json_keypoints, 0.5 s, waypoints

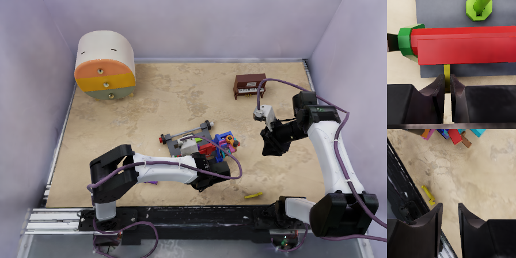R 197 -235 183, 13 58 -80, 87 -46 -20, 22. L 168 22 57, 62 22 -75, 33 -94 0, 8. Camera -162 13 966, 49 -1 -87, -1 -100 0
{"right": {"points": [181.5, -304.9, 279.0, 178.3, -225.3, 186.8, 214.9, -244.7, 178.4]}, "left": {"points": [93.5, -4.3, 147.1, 172.4, 8.9, 56.5, 163.2, 35.0, 56.6]}}

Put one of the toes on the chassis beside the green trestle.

{"right": {"points": [181.5, -304.8, 279.0, 178.7, -225.6, 186.6, 214.4, -244.6, 178.4]}, "left": {"points": [93.9, -5.4, 140.7, 171.8, 11.9, 50.5, 165.1, 30.7, 50.5]}}
